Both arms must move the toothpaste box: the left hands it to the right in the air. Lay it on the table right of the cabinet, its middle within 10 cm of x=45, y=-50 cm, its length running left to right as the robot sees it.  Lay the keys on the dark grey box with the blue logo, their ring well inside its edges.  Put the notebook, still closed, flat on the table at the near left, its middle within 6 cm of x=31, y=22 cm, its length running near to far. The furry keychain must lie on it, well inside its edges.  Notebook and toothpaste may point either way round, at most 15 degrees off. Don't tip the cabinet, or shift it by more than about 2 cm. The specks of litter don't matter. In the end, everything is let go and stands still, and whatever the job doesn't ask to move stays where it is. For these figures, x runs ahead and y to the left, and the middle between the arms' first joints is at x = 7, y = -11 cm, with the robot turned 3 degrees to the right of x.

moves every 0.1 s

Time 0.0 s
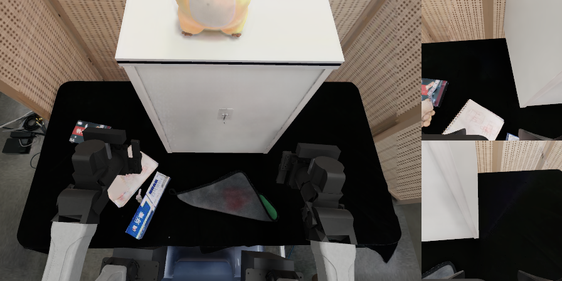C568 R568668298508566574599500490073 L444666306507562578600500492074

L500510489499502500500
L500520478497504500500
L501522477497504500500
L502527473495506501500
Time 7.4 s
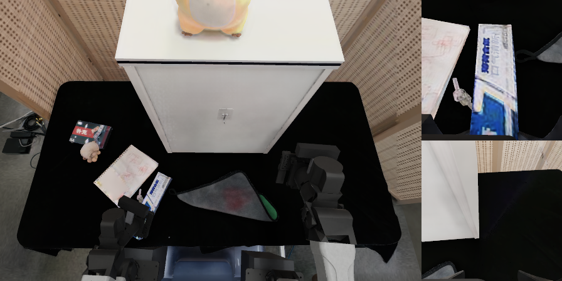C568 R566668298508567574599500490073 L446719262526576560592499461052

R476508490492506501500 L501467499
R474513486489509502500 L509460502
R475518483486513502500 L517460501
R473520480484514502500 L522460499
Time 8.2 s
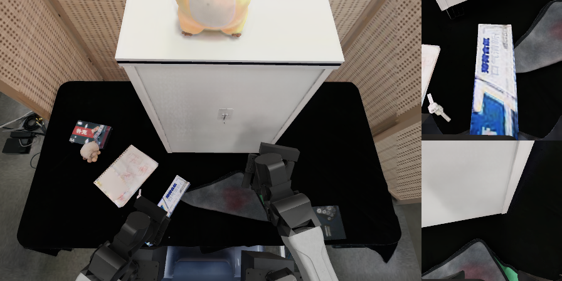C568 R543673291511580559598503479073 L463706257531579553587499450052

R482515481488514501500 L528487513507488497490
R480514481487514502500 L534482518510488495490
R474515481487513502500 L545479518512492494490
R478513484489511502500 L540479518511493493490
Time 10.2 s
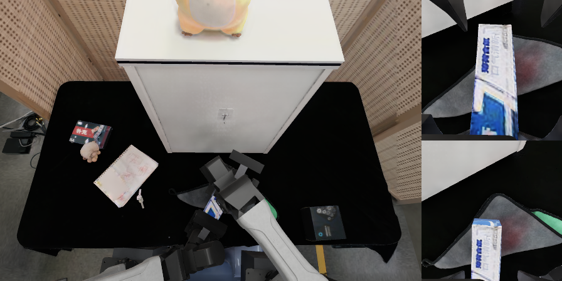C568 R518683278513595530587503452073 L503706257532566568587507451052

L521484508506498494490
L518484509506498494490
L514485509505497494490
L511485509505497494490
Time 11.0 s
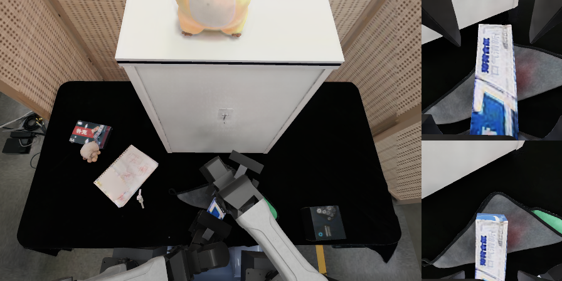C568 R518684278513595529587502451073 L507704258534562571588506452052

L506491505503498496490
L502497503
hold
hold
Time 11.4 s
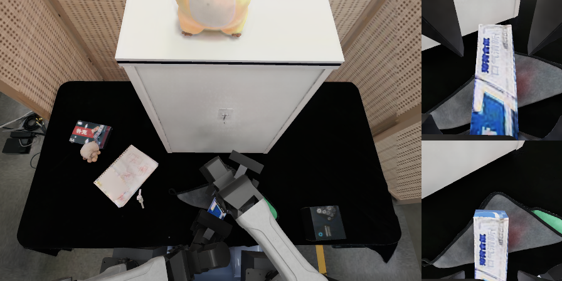C568 R518684278513595529587502451073 L508702259535560573588505454052

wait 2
R501512505
R502522508
R502524508501500500500
R502525507
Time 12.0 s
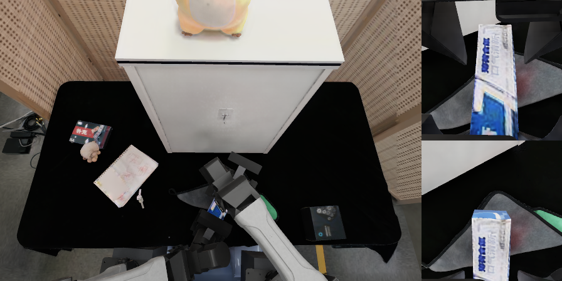C568 R518689278514595528587502451073 L508702259535560573588505454052

R502522510
R503521510
R503515508
R502513507
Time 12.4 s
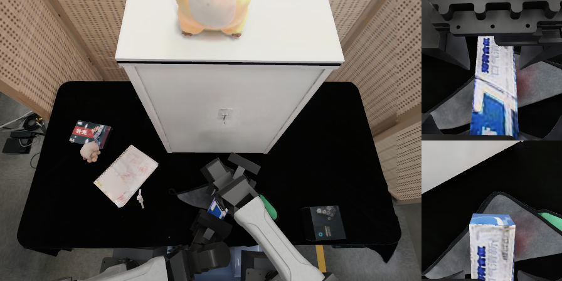C568 R518693280513595529587503451073 L508702259535560573588505454052

R502513506
R503515505
R504516504
R504515504
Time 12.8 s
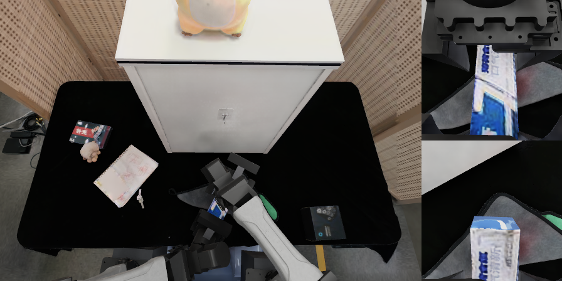C568 R518696281513595530587503451073 L508702259535560573588505454052

R504515504
R504513503
R504510503
R504507502
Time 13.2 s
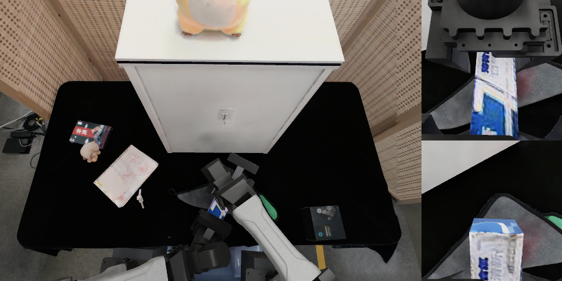C568 R518698281513595530587504451073 L508702259535560573588505454052

R504506501
R504506500
R504506500
R504505500
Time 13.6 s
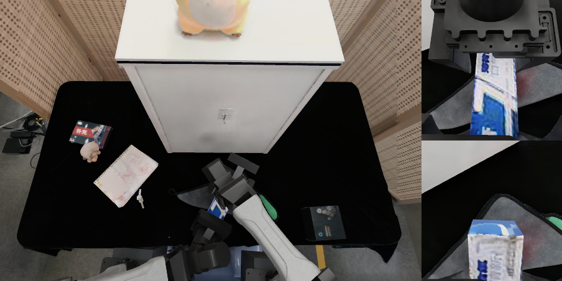C568 R519699281513595530587503451073 L508702259535560573588505454052

R503503500
R501502500
hold
hold
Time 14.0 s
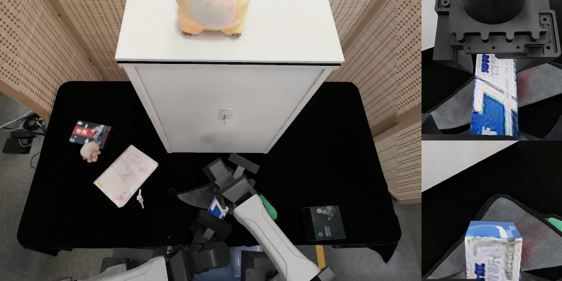C568 R519699282513595530588503452073 L508702259535560573588505454052

R500500500500501500460
R500500500500501500460
R500500500500501500460
R501500499500500500460
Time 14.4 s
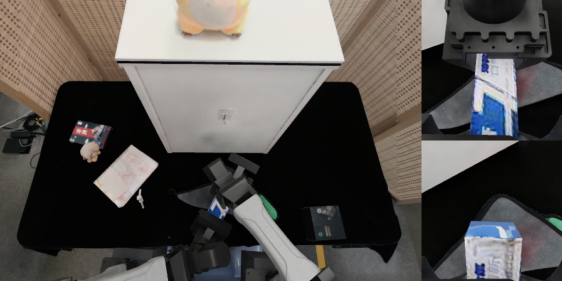C568 R519699282513595530587503452052 L508702259535560573589504454052

R500500499500500500460
R500500499500500500460
hold
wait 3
L500500500500501501524
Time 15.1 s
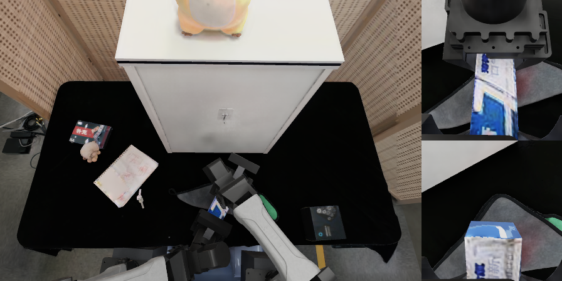C568 R519700282513595530587503451052 L508703259535560572589504454052

L500500500500501501524
L500500500500500501523
R500498501
R499497501
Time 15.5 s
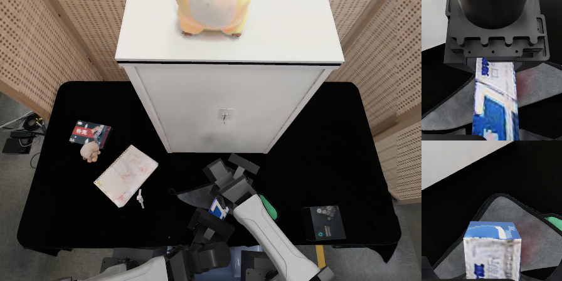C568 R519700281513595529587503451052 L509702259535559572588505453075

R499497501
R499497501 L498502499
R499497501 L495489492
R500497502 L492475486
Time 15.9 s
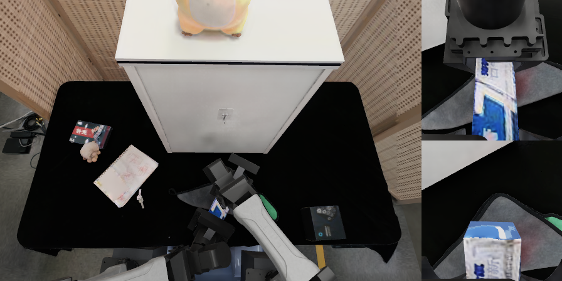C568 R519700281513595529587503451051 L509702259535560572588505453075

R500497502 L492474486
R507497510500501500490 L479472492
R514497519 L464476498499499501500
R518497524500502500490 L458481499
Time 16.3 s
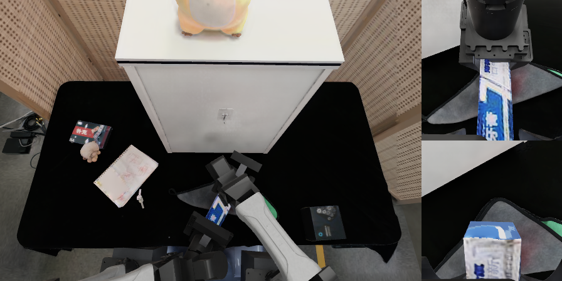C568 R521699283513595529587503451051 L507693255537559572588503452075

R527501519499506500490 L455490506498500502500
R532504512498508501490 L453503511497502504500
R537505507497511502490 L450513514497503506500
R528505503497508502490 L463516507497505507500
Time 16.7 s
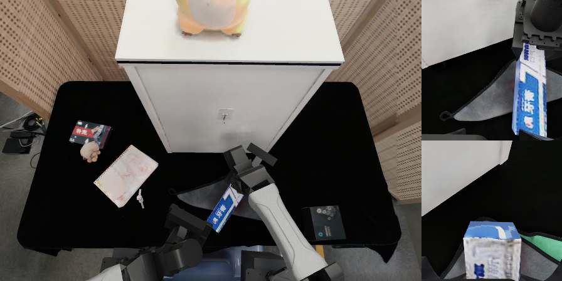C568 R533700289517595526580502440051 L492687261535558573590501456075

R528506498497508502490 L468514505496507506500
R530505495498509502490 L467514507496508504500
R536505493498512503490 L460514511496507504500
R530501495499510502490 L470512506497507503500
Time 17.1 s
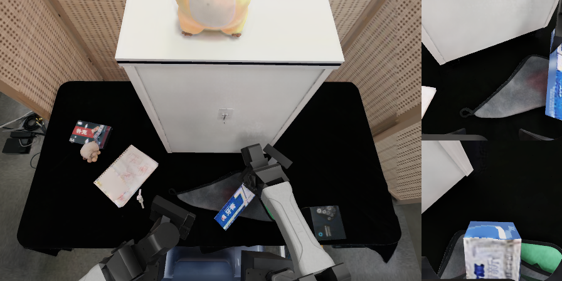C568 R544702288519596520572500431051 L480689267534560572590502457075

R529500499500510502490 L475511504497509503500
R529501500500510503490 L473514504496510503500
R535503499499513503490 L464515508495509502500
R530502498499510503490 L474512504497509502500
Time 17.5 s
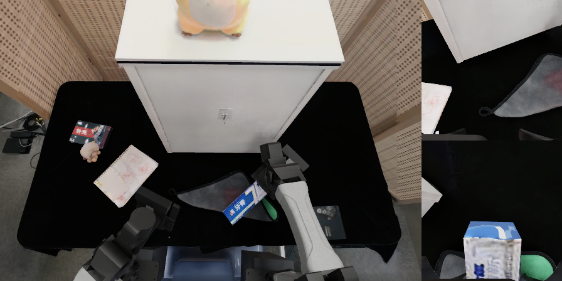C568 R554703289520597517562501422051 L468689273533561572591502458075

R528502502499510503490 L478512502496511502500
R528503505499510503490 L478514502496513501500
R533505509498512503490 L467515507495510501500
R527505509498510502490 L477515502496510501500
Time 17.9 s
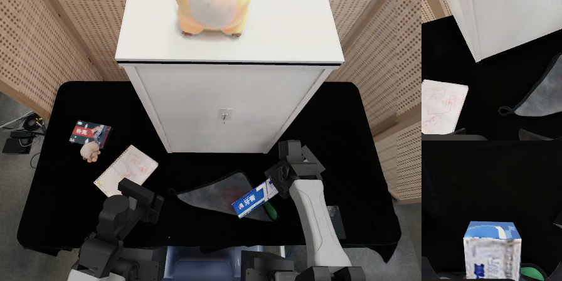C568 R565703290520597513551501414051 L456690277533562571590502457075

R526505512498510503490 L483514501495513501500
R527505512498510503490 L482512503496513500500
R533505514498513504490 L471510509497510499500
R527504510498511503490 L479504507499509499500
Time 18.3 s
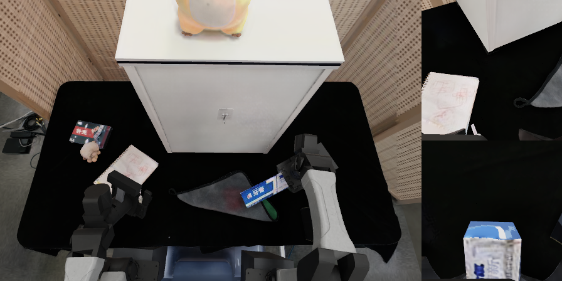C568 R575705294520597510541501409051 L446695280535567565589499454075

R527505508497511503490 L482499508501510499500
R526505508497511504490 L480498511501511499500
R532506511497514505490 L471500514500509499500
R527506507497512504490 L478501510500507499500
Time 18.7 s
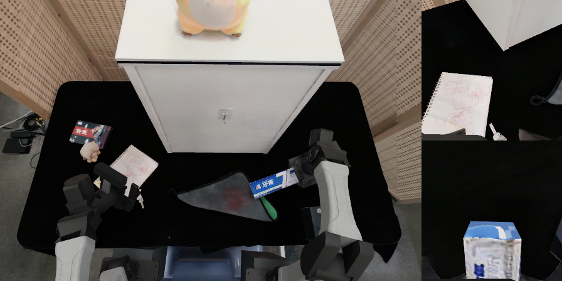C568 R584706298519598506530500405051 L436695285537568563587498451075

R527506507497513504490 L481501509501508499500
R526505507497513504490 L478501510501508499500
R531506511497515505490 L470501514500507498500
R525506507498513504490 L476502510500506499500
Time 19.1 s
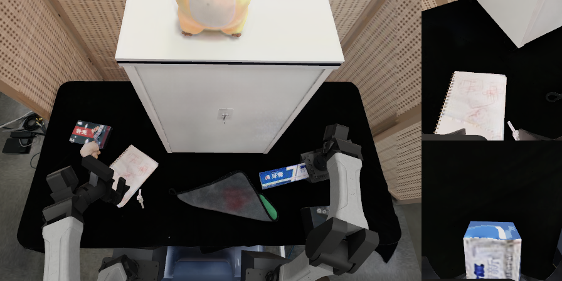C568 R593707301517598503520500402051 L428696289540568561586497448075

R524507505497513504490 L478501510501507499500
R521508503497512505490 L477501510500507499500
R526509508497513505490 L470502515500506499500
R520509505498511504490 L476502510500504499500
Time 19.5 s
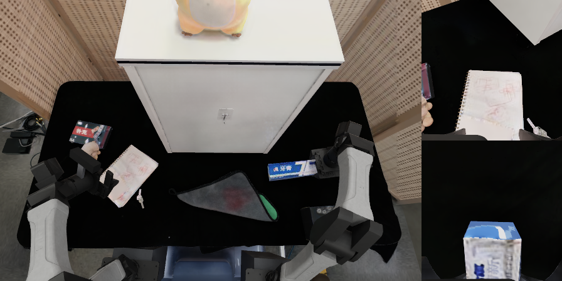C568 R603709305515599501506500400051 L416697296541569560584497446075

R513512501497509504490 L478502509500504499500
R506514498497507504490 L477502509499505498500
R505515500498506504490 L471502513499504498500
R504513501498505503490 L477503509499503498500
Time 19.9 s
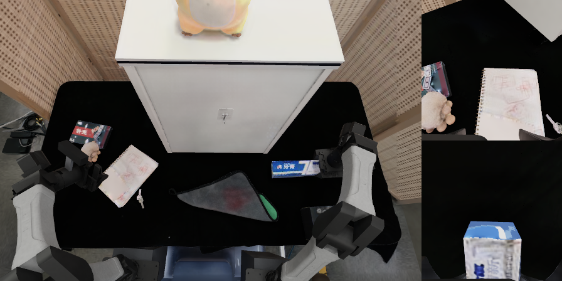C568 R606712305514599497501497400051 L406698301542570558583497444075

R504514501499504502490 L484503505499504498500
R503514502500503502490 L489501503499504497500
R502515502500503502490 L488501504500503497500
R502517501500503502490 L488502503500502498500
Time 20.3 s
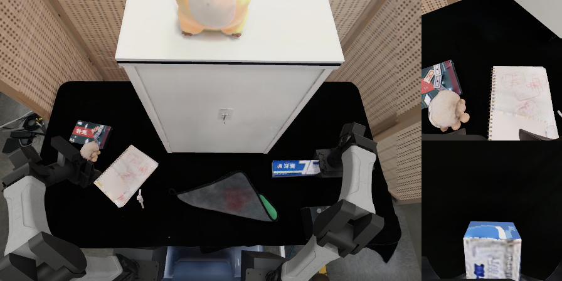C568 R607714306514599498499498400051 L400698303543570557582496442075

R501518499499503502490 L493502500499502498500
R500519497499502502490 L499501499499502498500
R500518498499502502490 L502500498
R500518498499502502490 L503501497
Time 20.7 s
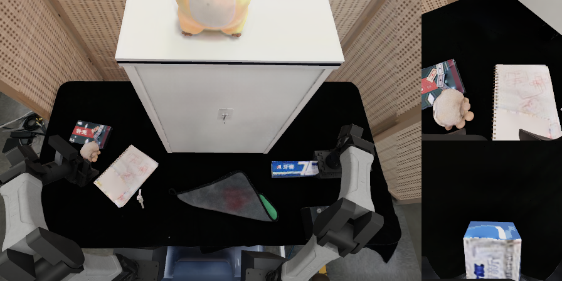C568 R607717305514599497499497400051 L399698304544570556581496442075

R501518499499502502490 L503501498
R501519499499502502490 L502501498
R500518498499502502490 L502501499
R500516497499502502490
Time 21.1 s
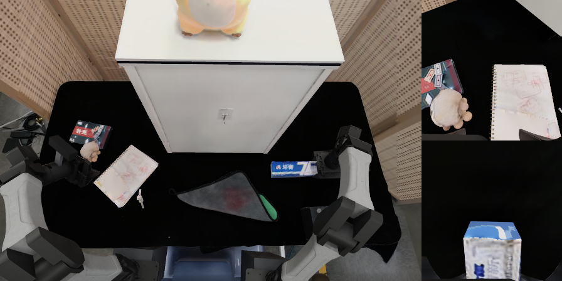C568 R607719306514599498499498400051 L399699303545570555581495441075

R500512497499502502490
R500510498499502502490
R500509498499502502490
R500509498499502502490
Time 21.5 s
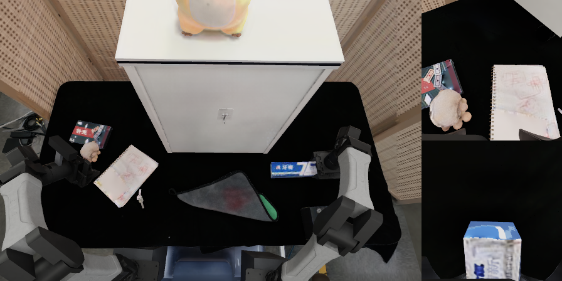C568 R607720306514599498499498400051 L399699303546570555580494441075

R499508497499502502490
R499506498
R499503499
R499502500
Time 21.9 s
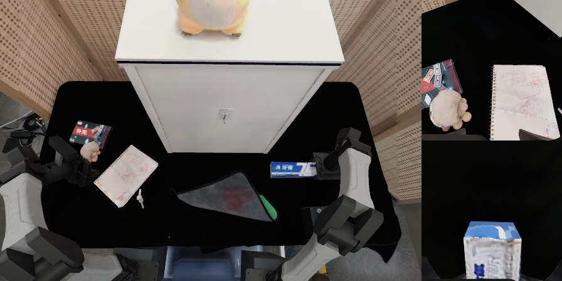C568 R607722305511599497497498400051 L399699303546570555580494441075

hold
hold
hold
R500501500499500500524
R500501499499500500524
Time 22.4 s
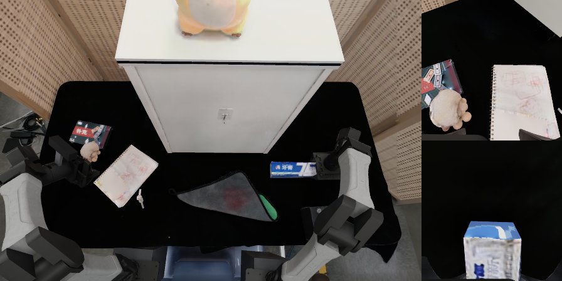C568 R607722305511599497497497400061 L399699303546570555580494441075

R500501499499500500523
R500499500500500499505
R500498500
R501498500
R502498499
R501481499
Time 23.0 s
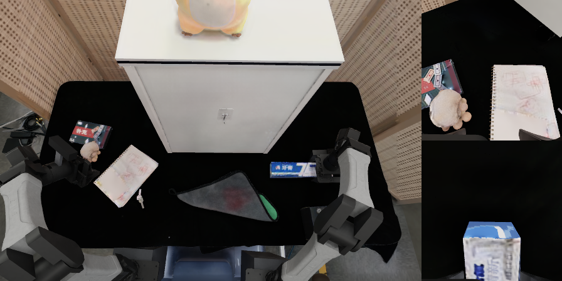C568 R607723305511599496497497400075 L399699303546570555580494441075

R501464500
R488449497501495499500
R477441494503491497500
R462456485502486497500
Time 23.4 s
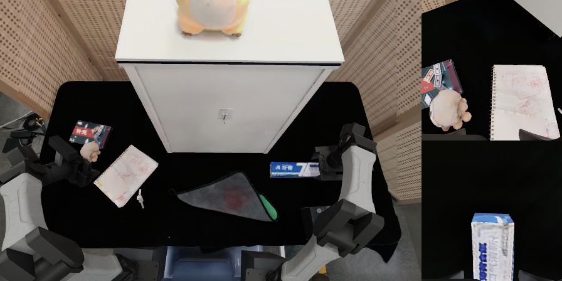C568 R604712305513599498499498400075 L399699303546570555580494441075

R453469482502483497500
R452485480502481497500
R469493488503486497500
R473495493505486496500
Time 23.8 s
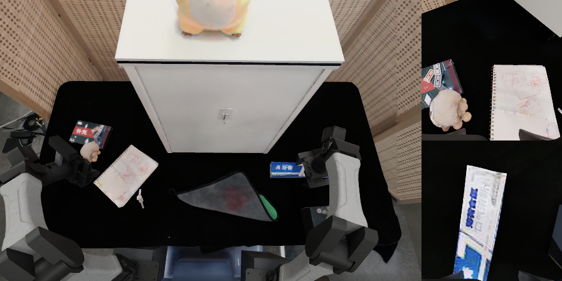C568 R589709298513599498516496401075 L399699303546570555580494441075

R472492497508485495500
R465491494509483494500
R472488498508486495500
R472489500509486496500
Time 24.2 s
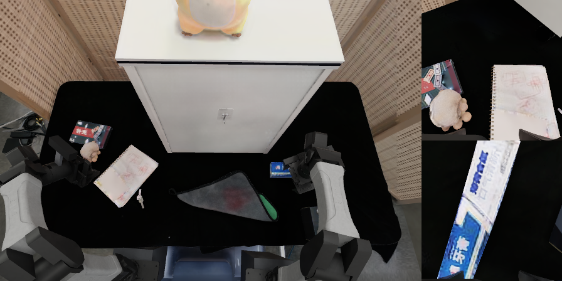C568 R579709295516599502529498404075 L399699303546570555580494441075

R471491499509486496500
R465494492508484496500
R471492495507486497500
R470491497508486497500
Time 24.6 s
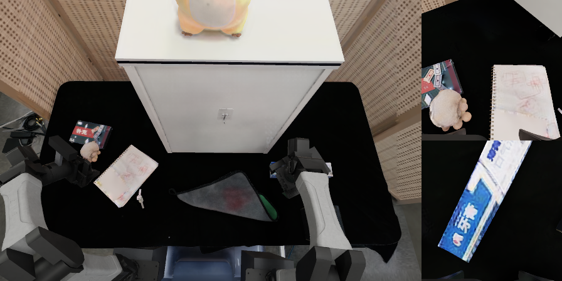C568 R568709292517598509543501410075 L399699303546570555580494441075

R469492498508486497500
R463493493508484497500
R470493495506486498500
R470492497506487497500
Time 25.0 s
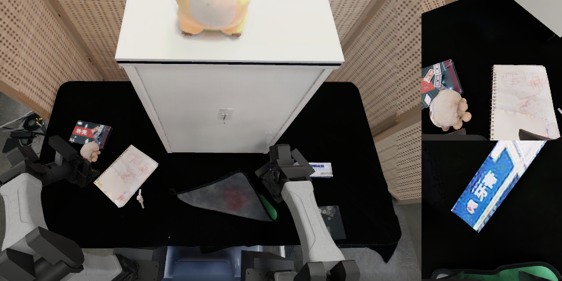C568 R557709289517597515555503416075 L399699303546570555580494441075

R469493499506487497500
R462495496506485496500
R467494496506488497500
R468494497506489498500
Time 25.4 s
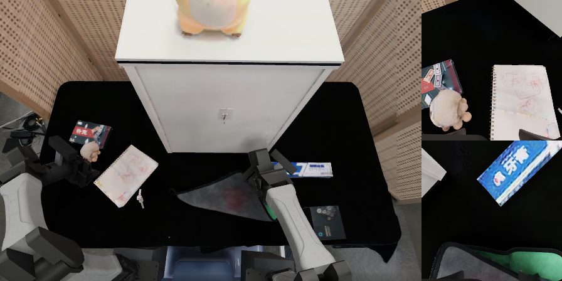C568 R545709287518596520568502427075 L399699303546570555580494441075

R467493499506489498500
R461494498506487497500
R466494498506489498500
R466494499506490499500
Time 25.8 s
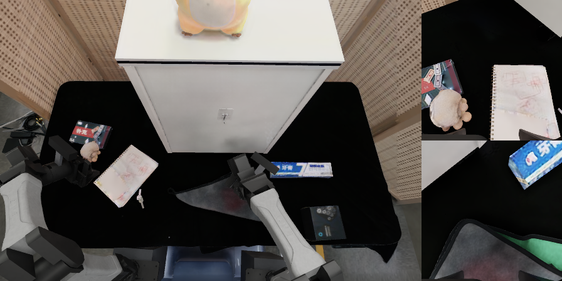C568 R533709285517595525578502438075 L399699303546570556580494441075

R466495500506490498500
R461496499506488498500
R465496501505490498500
R464496503505490499500
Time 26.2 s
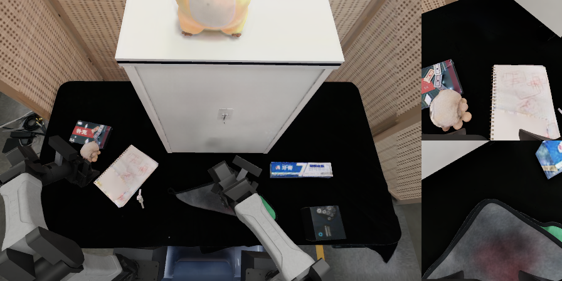C568 R522710282516594530586501449075 L399699303546570556580494441075

R462495504506490499500
R457495502506488499500
R463495501505489500500
R463496502506489500500
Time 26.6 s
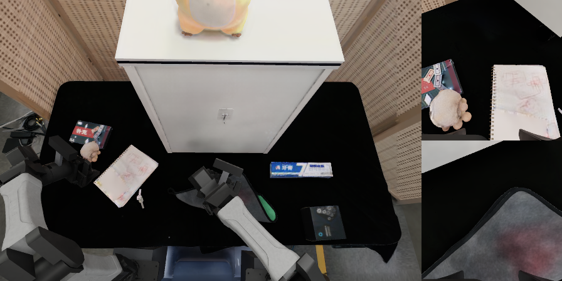C568 R511710281514593534592501460075 L399699303546570555580494441075

R462496502506489499500
R456496502506487499500
R461495501505488500500
R462495501505488500500
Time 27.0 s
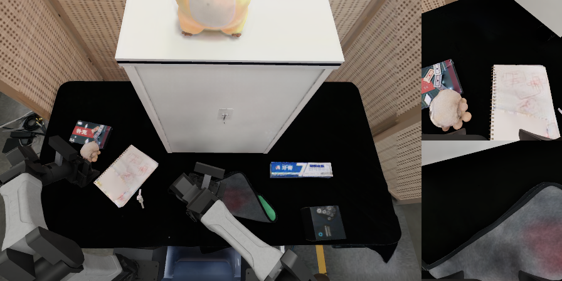C568 R500710280511592539596501471075 L399699303546570555580494441075

R462495500506487499500
R456496500506485499500
R463497499505487499500
R462497499505487500500
